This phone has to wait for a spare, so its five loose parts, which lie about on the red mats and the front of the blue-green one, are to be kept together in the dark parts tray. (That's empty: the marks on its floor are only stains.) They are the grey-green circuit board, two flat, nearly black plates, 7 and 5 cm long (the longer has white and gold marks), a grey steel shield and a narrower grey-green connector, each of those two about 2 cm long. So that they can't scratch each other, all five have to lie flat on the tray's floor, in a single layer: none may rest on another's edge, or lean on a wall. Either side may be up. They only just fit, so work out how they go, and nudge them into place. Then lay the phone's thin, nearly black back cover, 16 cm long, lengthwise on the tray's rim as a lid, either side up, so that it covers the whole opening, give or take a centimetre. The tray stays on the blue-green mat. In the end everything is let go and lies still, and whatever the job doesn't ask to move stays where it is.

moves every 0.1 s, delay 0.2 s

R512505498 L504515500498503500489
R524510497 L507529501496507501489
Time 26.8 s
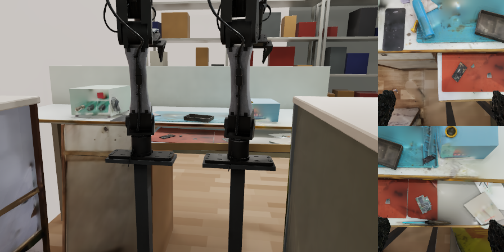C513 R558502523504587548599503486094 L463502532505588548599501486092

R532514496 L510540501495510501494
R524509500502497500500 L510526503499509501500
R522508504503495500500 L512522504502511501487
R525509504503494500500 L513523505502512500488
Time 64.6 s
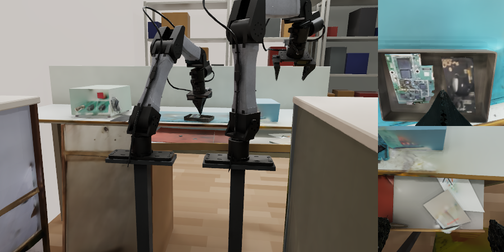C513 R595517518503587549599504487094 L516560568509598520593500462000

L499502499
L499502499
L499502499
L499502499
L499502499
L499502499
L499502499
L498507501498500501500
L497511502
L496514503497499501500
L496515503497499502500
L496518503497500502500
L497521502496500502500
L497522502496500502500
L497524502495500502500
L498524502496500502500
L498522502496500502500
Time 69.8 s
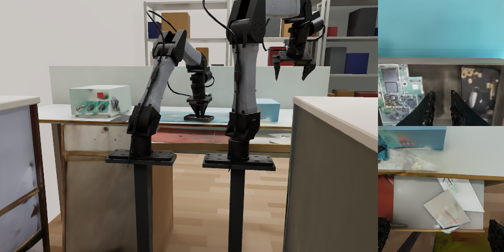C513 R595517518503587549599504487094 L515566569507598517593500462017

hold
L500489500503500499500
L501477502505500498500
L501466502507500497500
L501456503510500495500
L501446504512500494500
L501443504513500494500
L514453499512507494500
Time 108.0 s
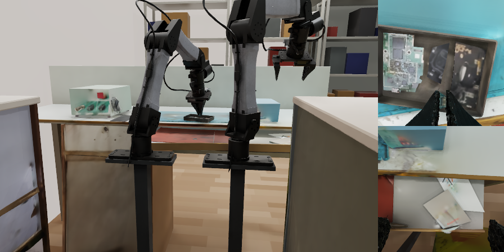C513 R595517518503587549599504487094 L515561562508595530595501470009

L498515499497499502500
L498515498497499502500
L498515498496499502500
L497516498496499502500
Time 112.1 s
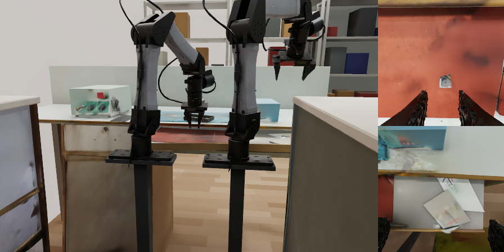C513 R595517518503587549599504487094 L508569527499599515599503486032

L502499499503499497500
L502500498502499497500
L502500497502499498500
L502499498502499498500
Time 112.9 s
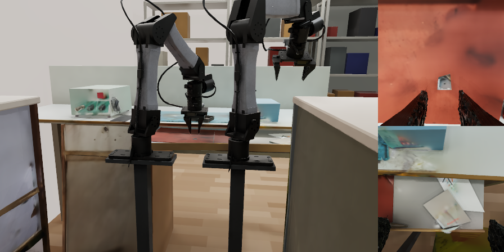C513 R595517518503587549599504487094 L508572526500599515599502488032

L501495499
L500495499
L500495499
L501494500
L502494501
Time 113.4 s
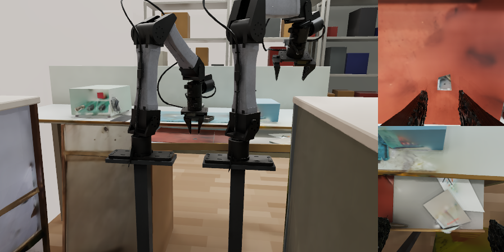C513 R595517518503587549599504487094 L508572526500599516599502488032

L501497501
hold
hold
hold
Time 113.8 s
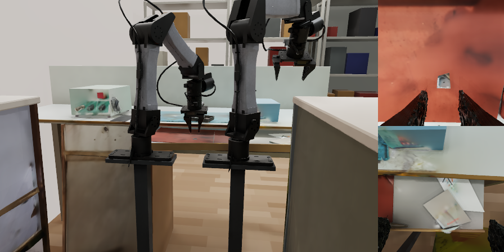C513 R595517518503587549599504487094 L508571526501598517599501487032

L501506501
L501512501
L501515501
L500515500
L501515500
L500517500
L499519499
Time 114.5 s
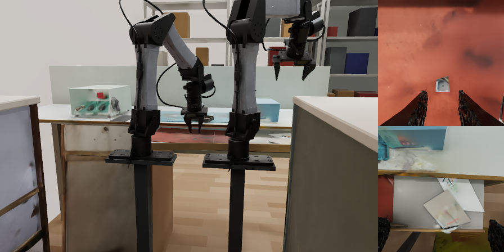C513 R595517518503587549599504487094 L509573526503598519599500487032

L499517498
L499517498
L498517498
L498516498
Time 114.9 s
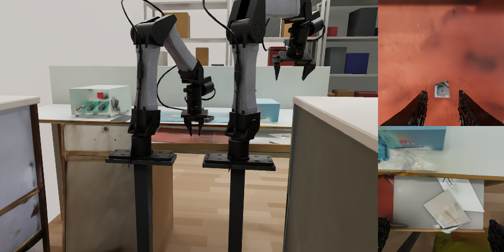C513 R595517518503587549599504487094 L509575526503598519599500487032

L498513498
L499510499
L498510498
L498510498
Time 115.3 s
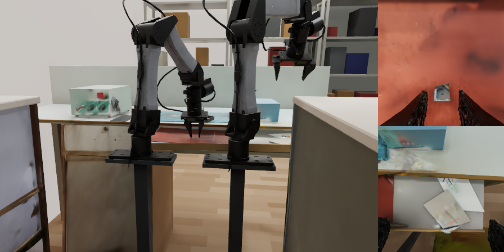C513 R595517518503587549599504487094 L509576526503598519599499487032

L498510498497500502495
L498508498498500502495
L499505498499500501495
L499503499499500500495
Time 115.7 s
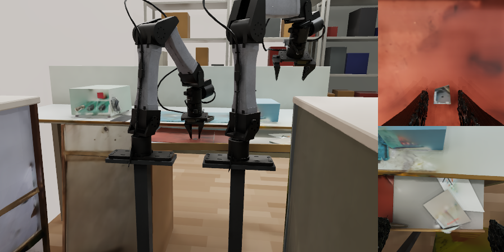C513 R595517518503587549599504487094 L508578526502598518599501487028

L499503499499500500495
L500503498499500500495
L500503498499500500495
L500503498499500500495
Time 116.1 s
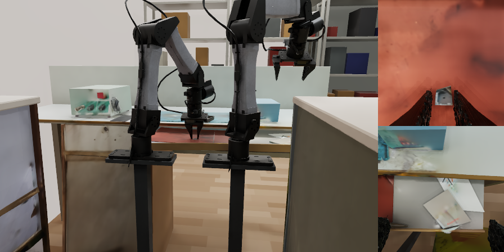C513 R595517518503587549599504487094 L508578526501598518599501488021

L500503498499500500495
L500503498499500500495
L500502498499500500495
L500502497498500500495
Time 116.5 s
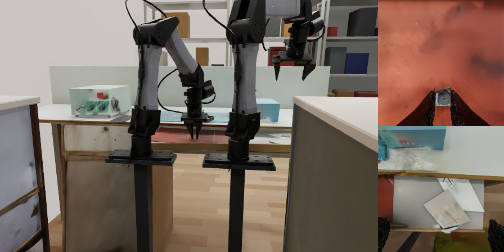C513 R595517518503587549599504487094 L508578527501598519599501488015

L500503497498500500495
L499502497499500500495
L499502497499500500495
L499502497499500500508
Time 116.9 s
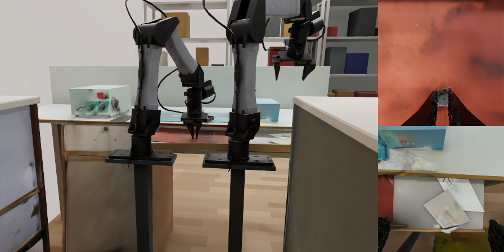C513 R595517518503587549599504487094 L508578527501598519599501488013

L499502497
L499502497
L499502497
L499502498
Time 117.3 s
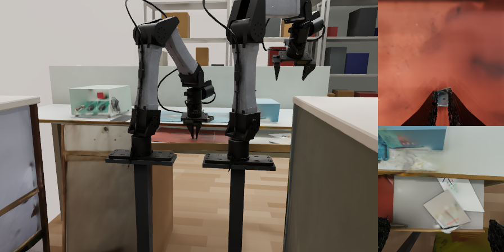C513 R595517518503587549599504487094 L508578526501598519599501488013

L499502497
L499502497
L499502497
L499502497
L499502498
L499502497
L499502497
L499502498
L499502498
L499490497
L499478497
L500460498
L500442499
L502426502
L501420500
L497437509501503499500
L495455519500506501500
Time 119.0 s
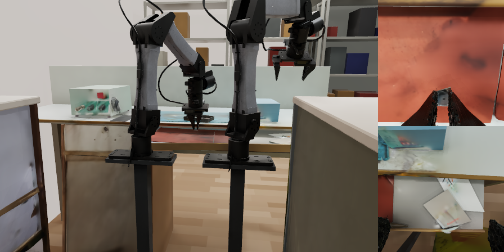C513 R595517518503587549599504487094 L510561529502598520599500487013

L494470524500509501500
L493480532500511502500
L495484536501513501500
L497483536502513500500
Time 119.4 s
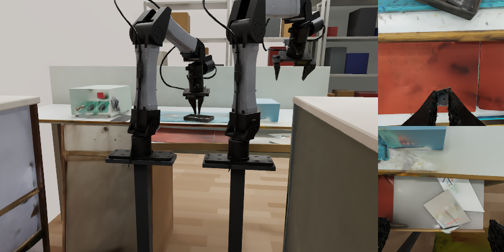C513 R595517518503587549599504487094 L510555538503598520598500482013

L499485539503514499500
L499487539504515499500
L500489537503514499500
L499488526503511499500
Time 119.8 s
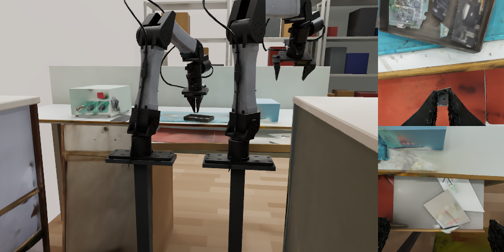C513 R595517518503587549599504487094 L510555550505598521596501472013

L500490522504509498500
L501492519504508498500
L501493521504507498500
L501493522504506498500
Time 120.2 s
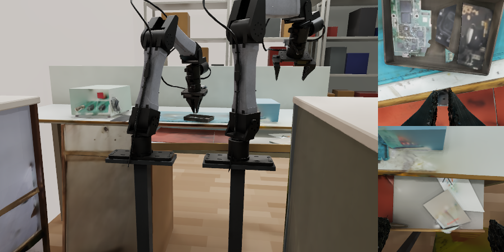C513 R595517518503587549599504487094 L509558555506598519593501464013

L502490521505505497500
L503488520506504497500
L503487520506504497500
L503487520506504497500
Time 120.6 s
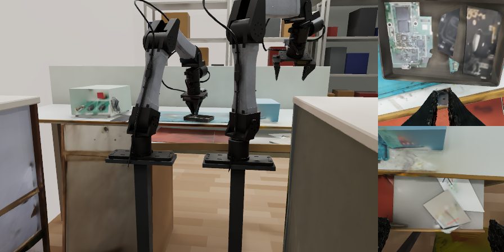C513 R595517518503587549599504487094 L509560557506598518592502461013

L502488521506503497500
L501487519506503497500
L501485516506502497500
L502483514505502497500
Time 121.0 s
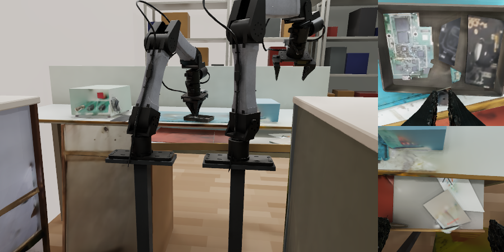C513 R595517518503587549599504487094 L509562560506598518591502460013

L502483513505502497500
L502483512505501497500
L501484511505501497500
L500486509504501497500
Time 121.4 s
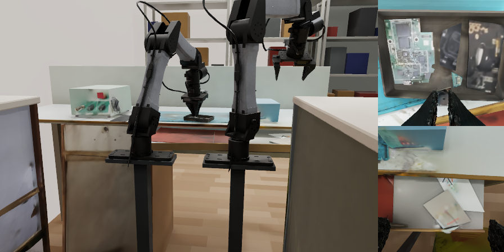C513 R595517518503587549599504487094 L509561561507598519591501459013

L500489506503501498500
L501491504
L502493502
L501494500
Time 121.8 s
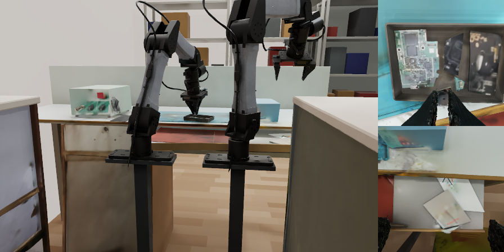C513 R595517518503587549599504487094 L509559563509597522591501458013

L500496499
L500496499
L500496499
L500496499
L500496499
L500497499
L500498499
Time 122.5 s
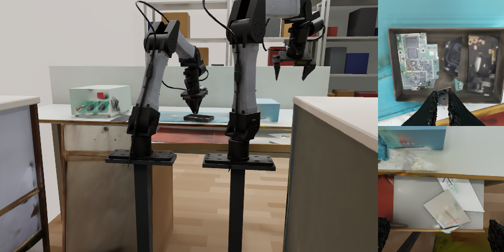C513 R595517518503587549599504487094 L509558563510597522591501458013

hold
hold
hold
hold
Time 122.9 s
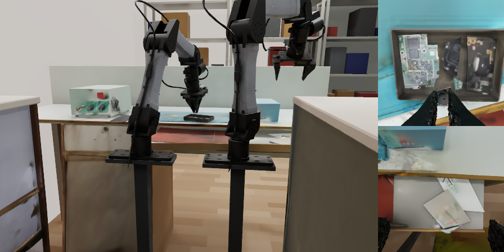C513 R595517518503587549599504487094 L509558563510597523591501458013

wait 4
L502507498499500501500
L503511497498501501500
L503512497
L502515498497500501500
L501518498496500502500
L502521498496500502500
L502522498496500502500
L502525498495500502500
L502528498495500503500
L501529498494500503500
L501526498495500502500
L502523498496500502500
L502520498496500502500
L501521498496500502500
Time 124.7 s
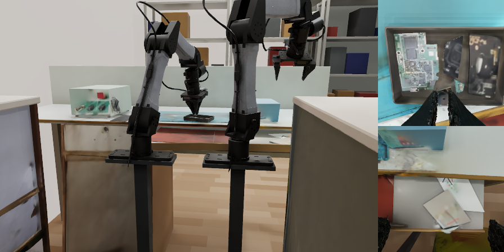C513 R595517518503587549599504487094 L509560564509597521591501458013

L501521497496500502500
L501518498497500502500
L501511498
L501504499
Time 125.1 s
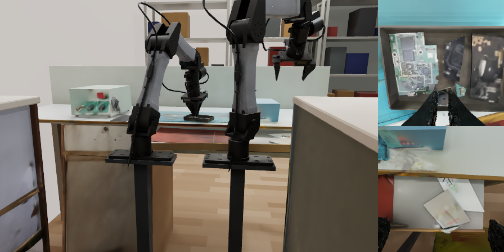C513 R595517518503587549599504487094 L510564563508598518591501458013

hold
hold
hold
L499500500500500500514
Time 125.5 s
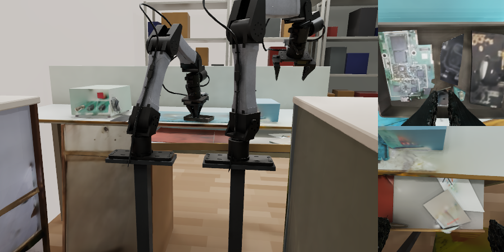C513 R595517518503587549599504487094 L510565563508598518590501457013

L499499500500500500505
hold
hold
hold
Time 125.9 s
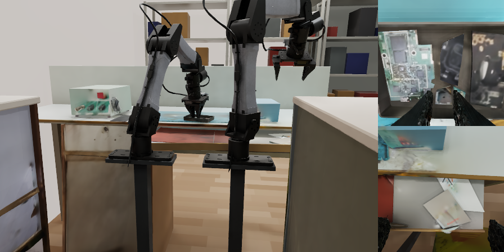C513 R595517518503587549599504487094 L510565563508598518590501457019

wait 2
L500487501502500499500
L501476502505500497500
L501468503507500497500
L501460504509500496500
L501455504510500495500
L500455503510500495500
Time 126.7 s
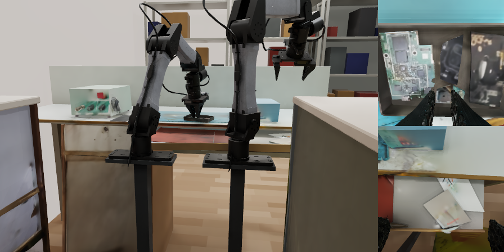C513 R595517518503587549599504487094 L510562563509597520590501457018

L502465504505500498500
L503476505499500501500
L505482506494501503500
L505492504492501504500
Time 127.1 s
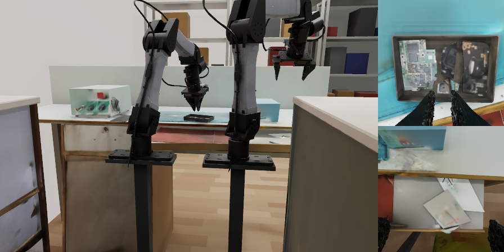C513 R595517518503587549599504487094 L511553565512596526591501457018

L501502496491501504500
L498504489492501504500
L498499491495501502500
L500496496
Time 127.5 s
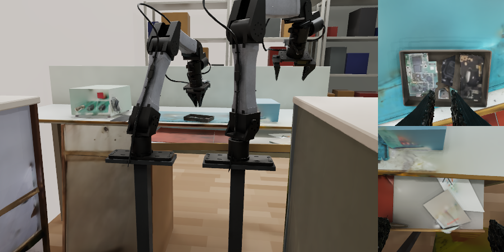C513 R595517518503587549599504487094 L512552567509597522590501457018

L502495498
L502496499
L502499498
L501501499
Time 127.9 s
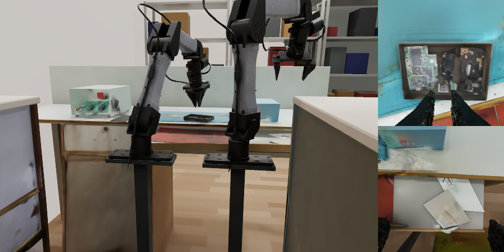C513 R595517518503587549599504487094 L512551567509597521590501457018

L500502499
hold
hold
hold
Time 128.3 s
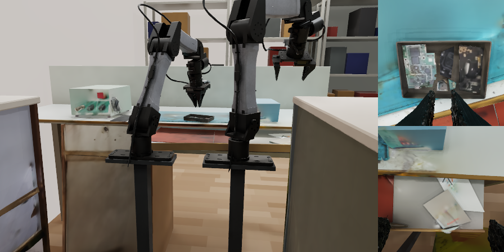C513 R595517518503587549599504487094 L512551566508598519590501457018

L482486502502498499500
L464473503503497499500
L452470503504496499508
L444467503506495498508
L447468501507496498505
L452478497506498498513
